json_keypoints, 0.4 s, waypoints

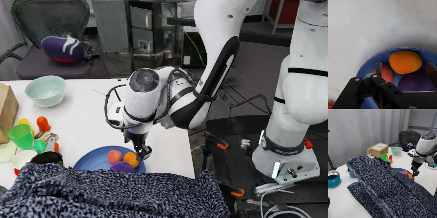R 483 -2 86, 15 -21 -97, -56 79 -26, 70. Camera 402 586 779, -2 -75 -66, -100 3 0
{"arm": {"points": [464.8, 23.6, 201.8, 508.3, -36.9, 97.5, 457.8, 33.7, 74.3]}}

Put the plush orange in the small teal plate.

{"arm": {"points": [471.0, 38.2, 197.4, 513.3, -21.5, 92.2, 462.8, 49.7, 70.0]}}
